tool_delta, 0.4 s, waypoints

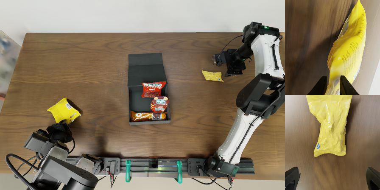R 404 696 386, -8 100 1, -3 -1 100, 77. L -390 743 125, -23 65 72, -19 -76 62, 14. Camera 792, -1 94 33, 100 2 0

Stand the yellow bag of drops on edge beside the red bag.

R500500500500500500499 L502528488502501499486
